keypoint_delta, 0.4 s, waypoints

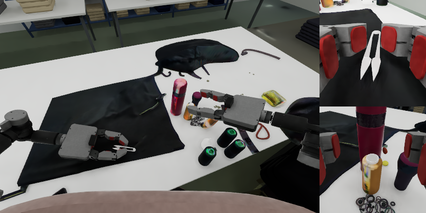R 178 515 435, -75 35 57, 61 0 80, 106. L -155 640 249, 96 29 -1, -2 2 -100, 17. Base. Camera 677, 0 79 61, 100 0 0

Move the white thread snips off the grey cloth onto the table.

R500500500500500500500500500 L496494493501500504501500495 B500500500
